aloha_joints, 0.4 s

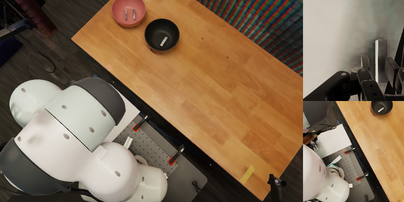R joints 43 15 52 -158 -25 145 11, -62 282 7, 6 -32 -94, -95 -32 5, 22. Camera 139 22 1006, 14 14 -98, 71 -71 0
[0.755, 0.270, 0.910, -2.751, -0.431, 2.534, 0.191, 0.27]

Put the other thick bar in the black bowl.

[0.747, 0.271, 0.937, -2.754, -0.406, 2.557, 0.180, 0.26]
